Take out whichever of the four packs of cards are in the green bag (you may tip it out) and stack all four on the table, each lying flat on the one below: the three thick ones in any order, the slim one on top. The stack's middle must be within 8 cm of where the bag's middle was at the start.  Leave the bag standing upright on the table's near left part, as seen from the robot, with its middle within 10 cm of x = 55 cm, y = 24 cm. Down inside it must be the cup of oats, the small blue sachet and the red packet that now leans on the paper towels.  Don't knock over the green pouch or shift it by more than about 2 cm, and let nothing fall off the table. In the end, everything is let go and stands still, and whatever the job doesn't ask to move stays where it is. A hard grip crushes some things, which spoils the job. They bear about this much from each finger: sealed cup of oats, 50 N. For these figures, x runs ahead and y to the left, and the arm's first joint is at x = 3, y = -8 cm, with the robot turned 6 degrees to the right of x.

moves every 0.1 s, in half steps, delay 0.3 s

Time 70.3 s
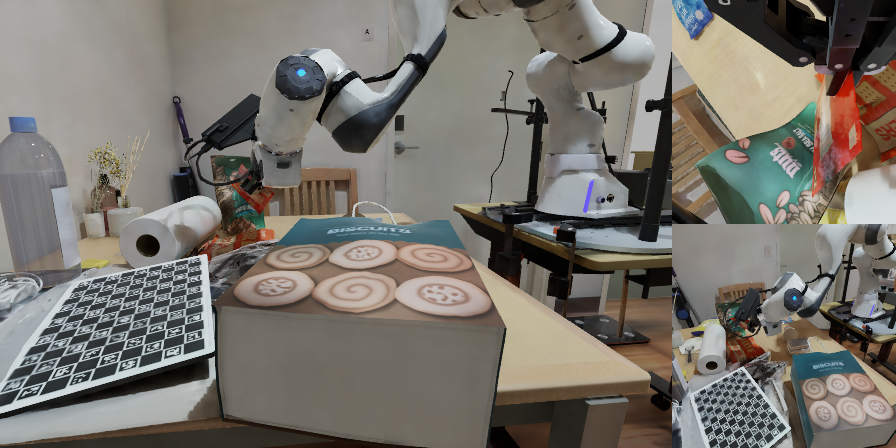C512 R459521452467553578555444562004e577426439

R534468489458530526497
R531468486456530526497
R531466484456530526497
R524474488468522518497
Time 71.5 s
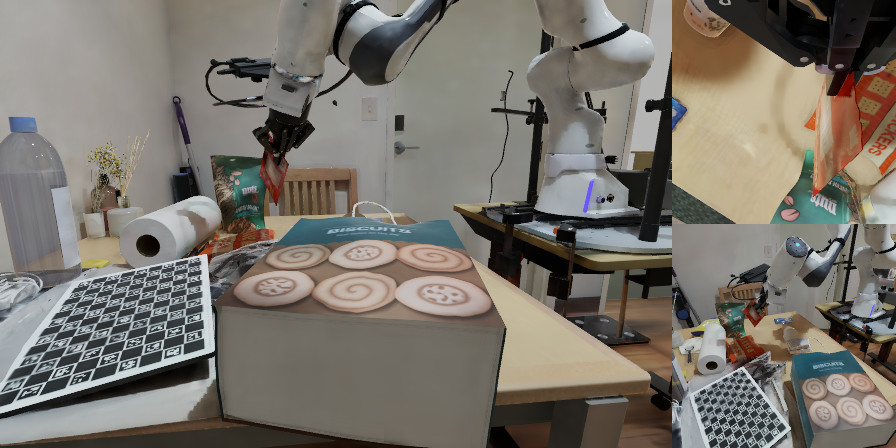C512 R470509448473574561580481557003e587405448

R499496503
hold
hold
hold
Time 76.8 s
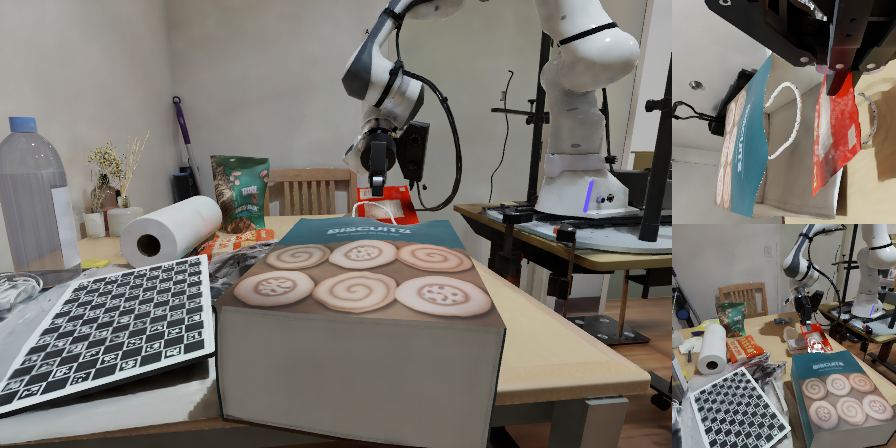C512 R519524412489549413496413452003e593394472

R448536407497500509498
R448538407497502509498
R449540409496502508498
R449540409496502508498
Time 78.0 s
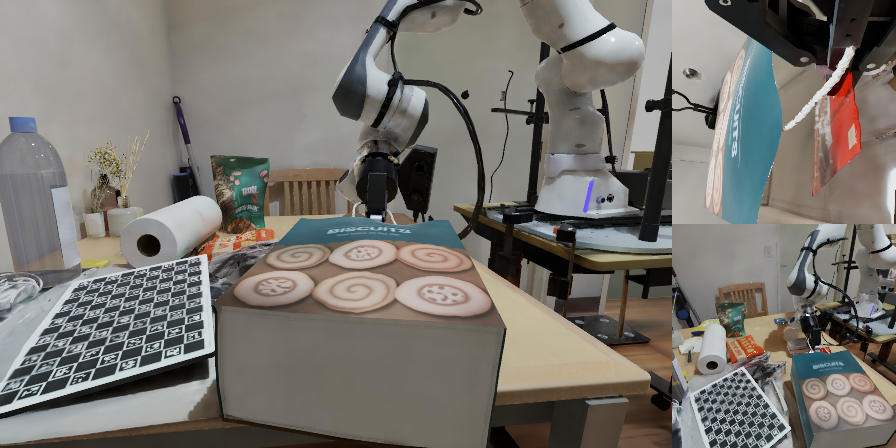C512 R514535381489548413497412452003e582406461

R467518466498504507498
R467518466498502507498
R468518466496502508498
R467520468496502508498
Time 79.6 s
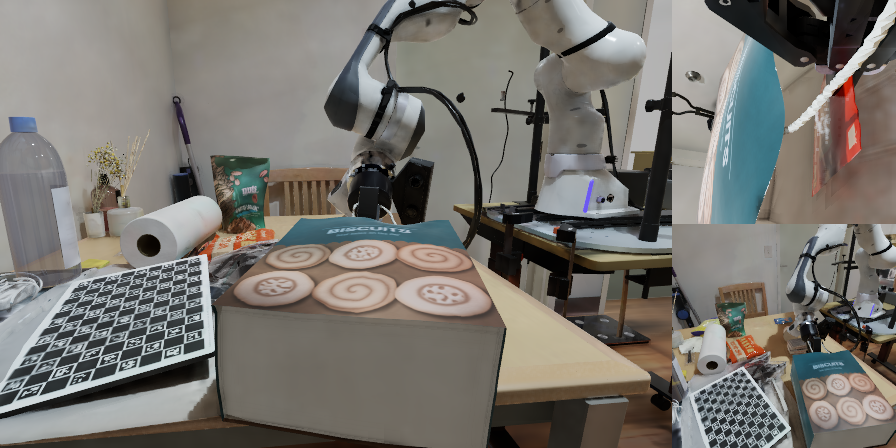C512 R509539373486547413498412453003e578412458

R503496503
R505496503
R504496501
R504494501
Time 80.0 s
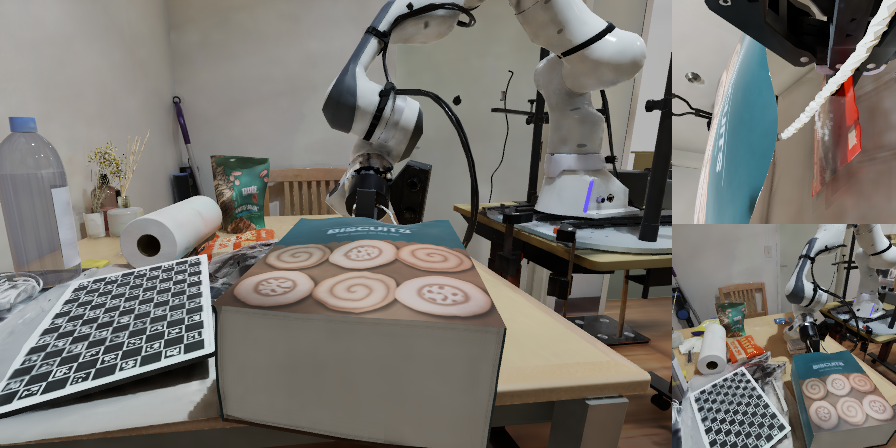C512 R508540373486547413499412453003e577413457

R504494501
R503494503
R503494503
R503494503
R504494501
R504496501
R507498502
R507500502
R504500501
hold
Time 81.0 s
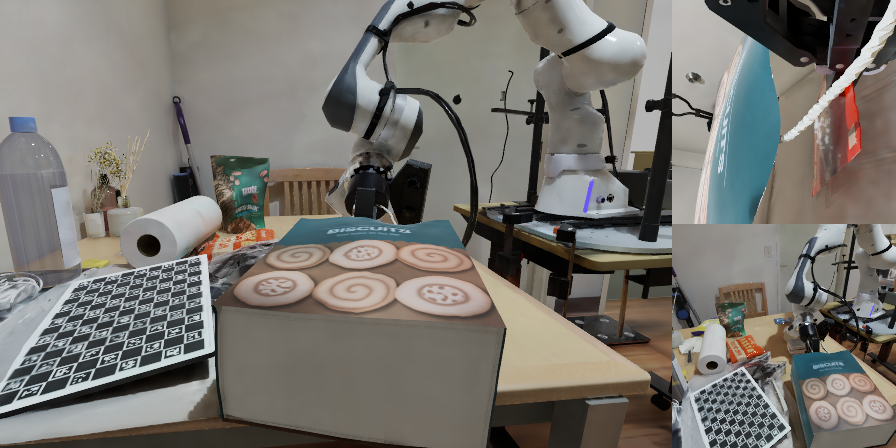C512 R508539373485547413499412453003e577412457

hold
hold
R505494530497500499540
R510490558499500498540
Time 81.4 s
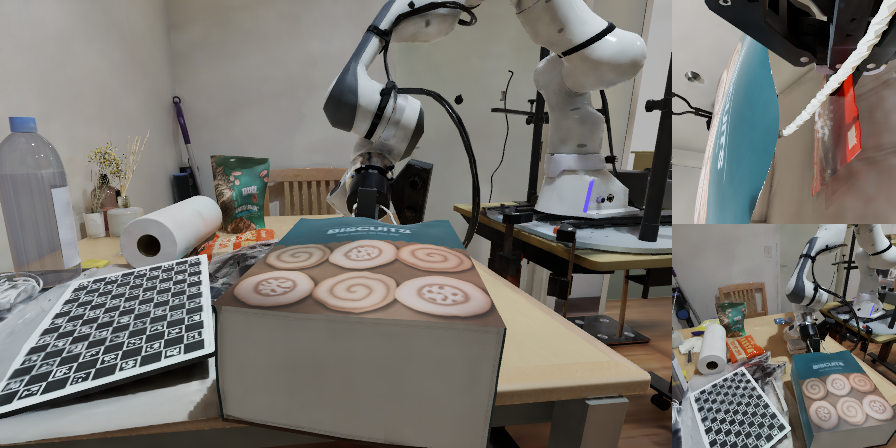C512 R509540373486547413499412453003e578412457

R510488558497500499540
R512466574500498500533
R518448584500496500524
R517446595508494498515
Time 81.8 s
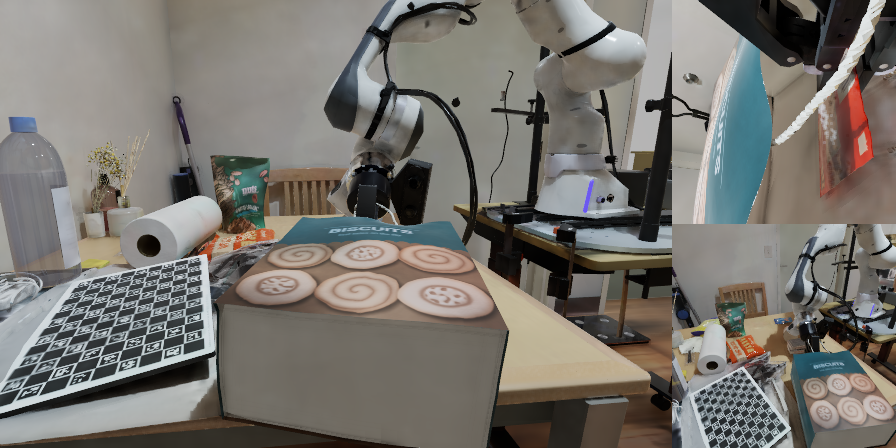C512 R509540377485547413498412452020e578411458

R517448602513494494507
R514456600518494490500
R516468571513494490500
R513476569515496489500
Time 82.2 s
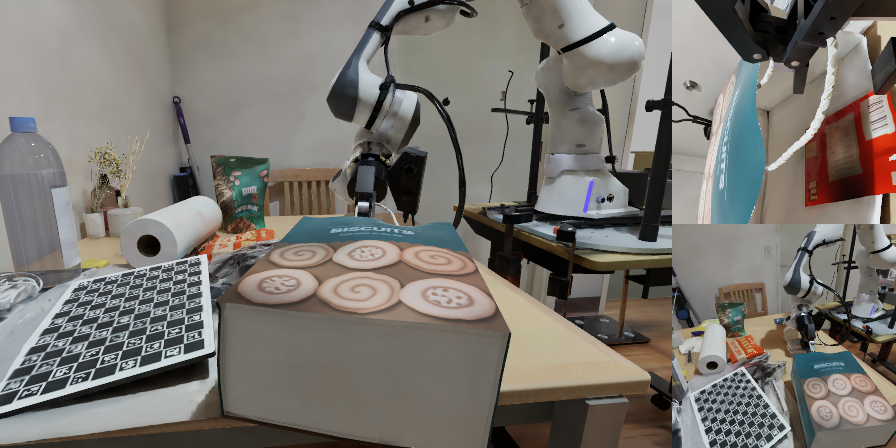C512 R509535389485549414499413450048e582405463

R512482574517496488500
R510484587519494488500
R506488574516496491500
R505488576518496490500
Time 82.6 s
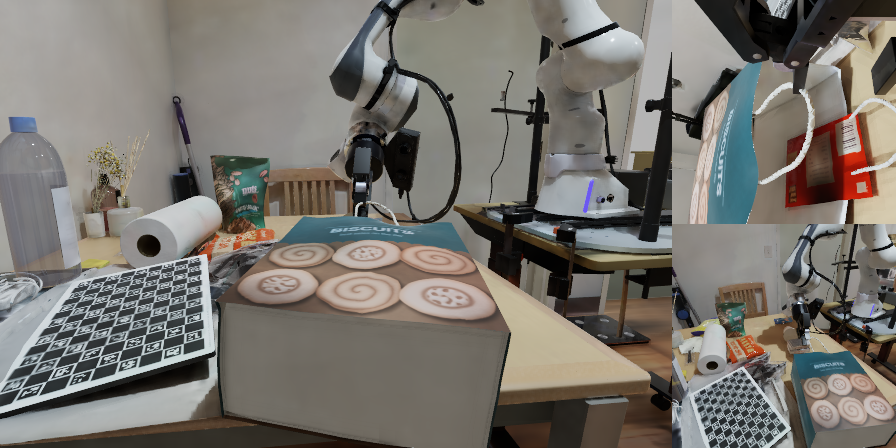C512 R510529402488556418497418444049e588398465

R507492582517496488500
R507494590521496487500
R504494572516496491500
R505496576516496491500
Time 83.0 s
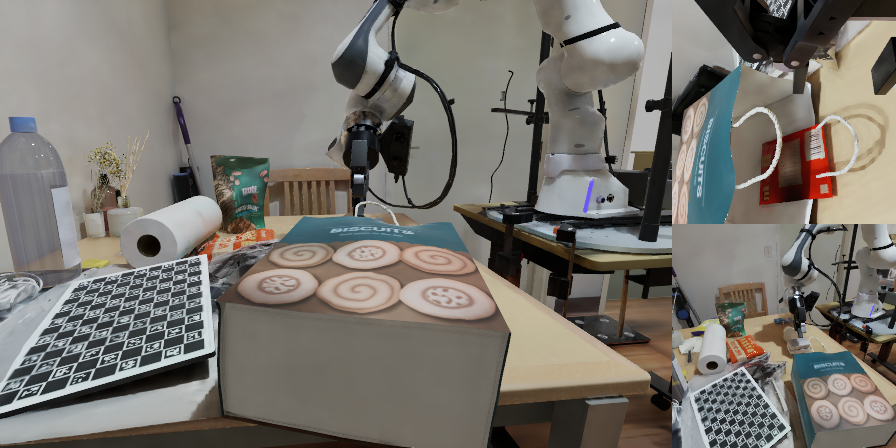C512 R510527413491564424495423436049e592395467

R506498580517496488500
R506500592521496487500
R504500574517496488500
R500500575517496488500
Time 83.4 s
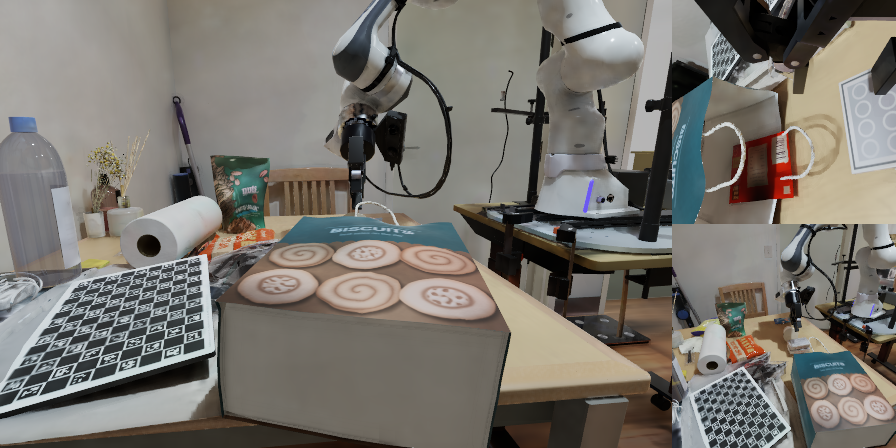C512 R510526425494571430493430429049e594393469

R500502580518496490500
R497502591520496490500
R495502573516496491500
R492500576516496491500
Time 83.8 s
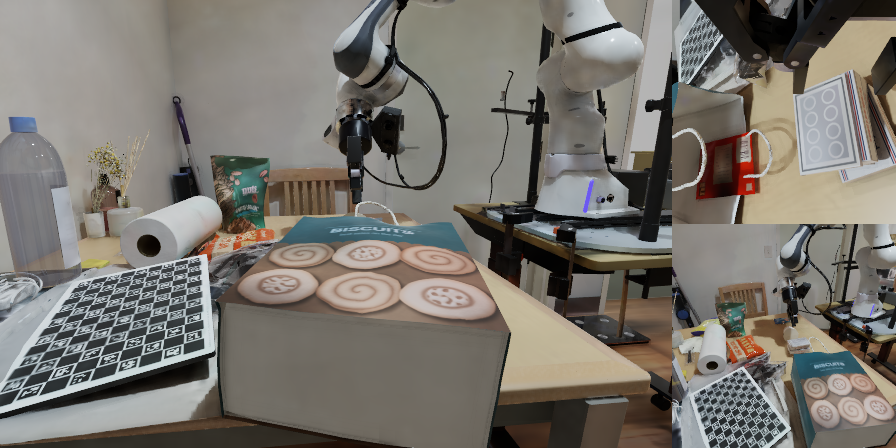C512 R511526438498578437490437423049e596391471

R490502581517496488500
R487502594521496487500
R486502576518496490500
R485504578518496490500
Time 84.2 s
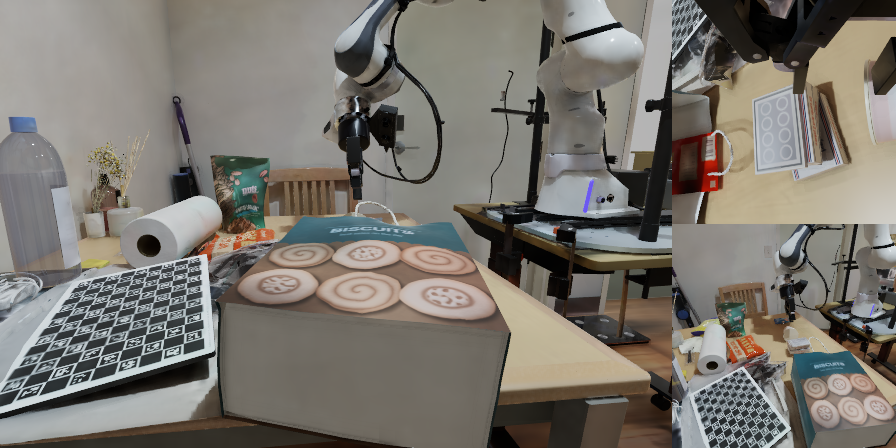C512 R512526449502583444489445417049e597391472

R486506584520496490500
R485508595522496489500
R485508578518496490500
R485512580517496488500
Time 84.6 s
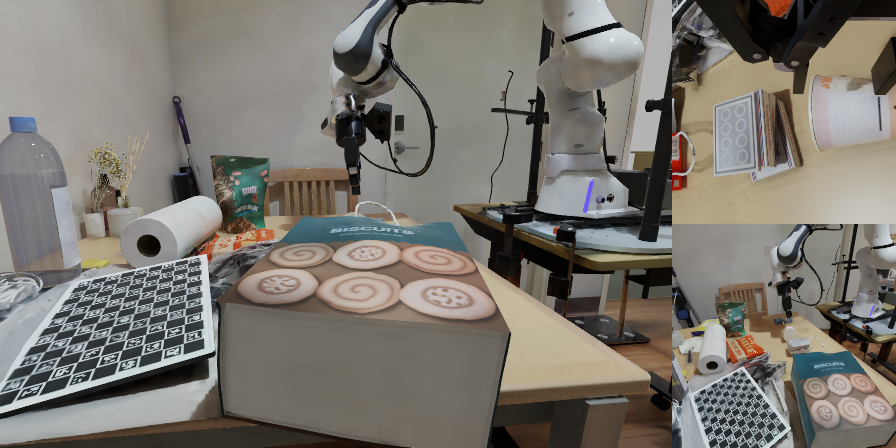C512 R512526461506588452488453413049e597391473

R483518587521496487500
R483524600523494487500
R481526581519496488500
R480534584519496488500
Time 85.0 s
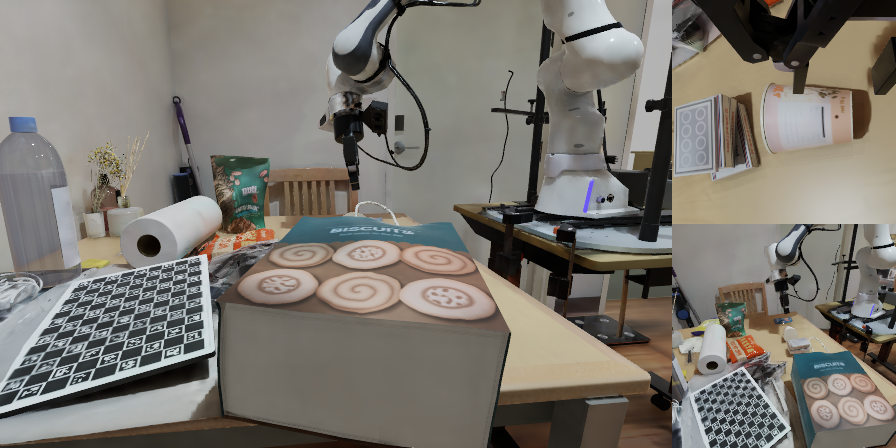C512 R512525473509591460488461409049e597391475

R479540588521496487500
R480546598525494486500
R479540580521496487500
R479546580521496487500
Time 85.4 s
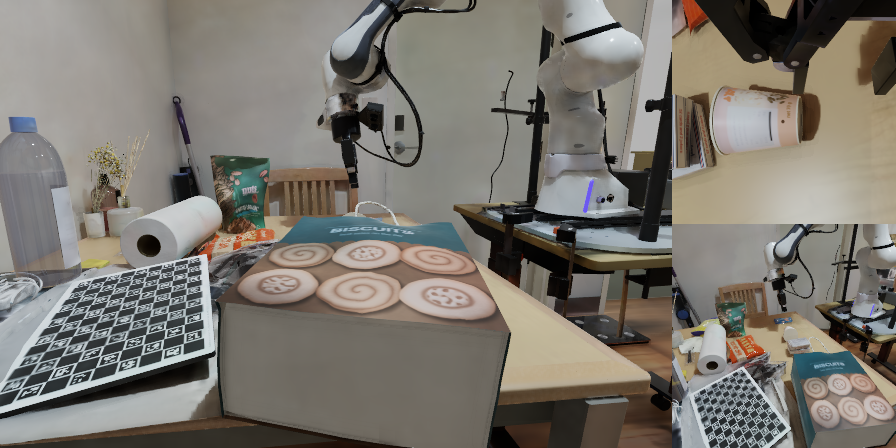C512 R512526484513594468487470405049e595392476

R478552584522496489500
R480558590524494488500
R479552580520496490500
R476552572520496490500
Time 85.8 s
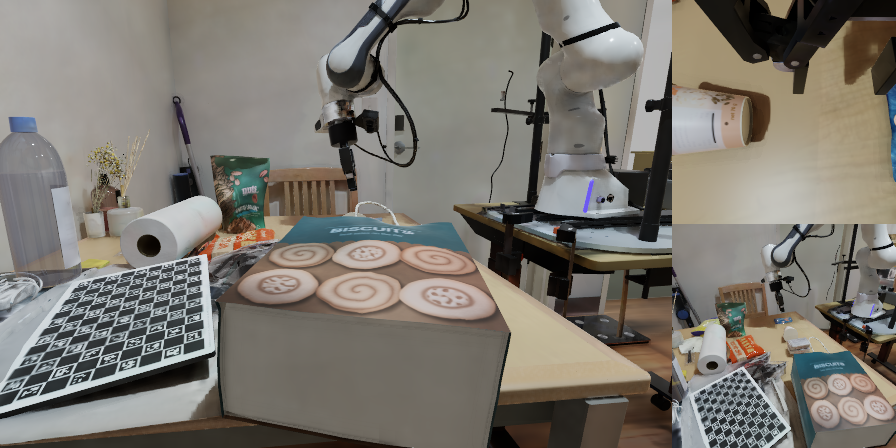C512 R512530495517596478487480403049e591395476

R474548565519496492500
R475546560519496492500
R477542555517496493500
R478538549515496495500
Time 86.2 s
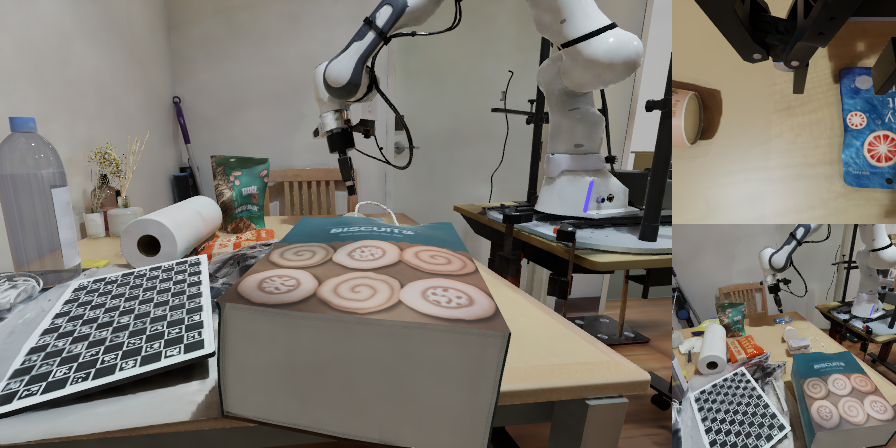C512 R512535505521597485488488402049e587399477

R478534543513496496500
R476532539511496496500
R476532537511498496500
R476532537511498496500
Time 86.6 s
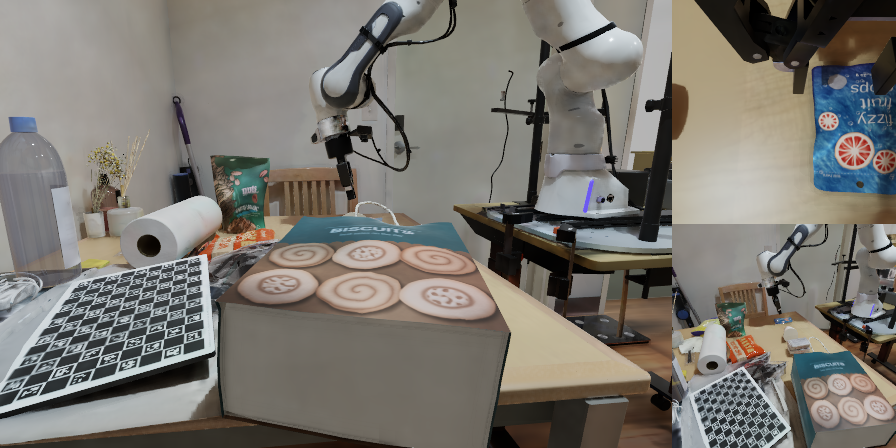C512 R512538510524597490488492401049e584402477

R478532536511496496500
R478530532511496496500
R479526527510496497500
R478524524508498498500
